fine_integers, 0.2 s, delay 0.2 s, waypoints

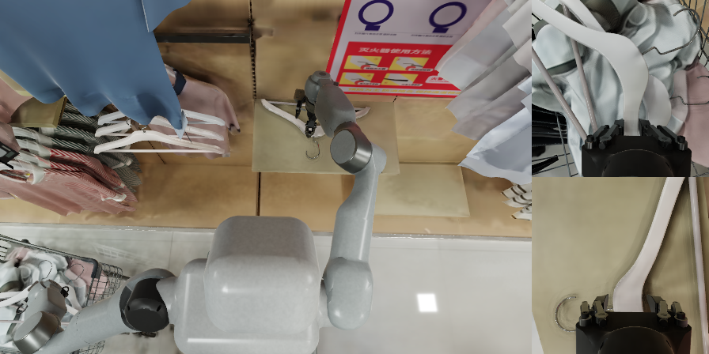R 662 -199 23, 0 0 -100, 98 -20 0, 64. L -14 806 -218, -8 37 -93, 85 -47 -26, 24. Camera -9 -47 1312, 34 2 -94, 2 -100 -1
66222,-19912,2314,24318,19799,-7,6382,-1394,80608,-21777,-24093,-13640,-1661,2434

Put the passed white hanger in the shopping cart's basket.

66219,-19915,2313,24273,19941,32,6512,-1401,80741,-22377,-23983,-13570,-1739,0
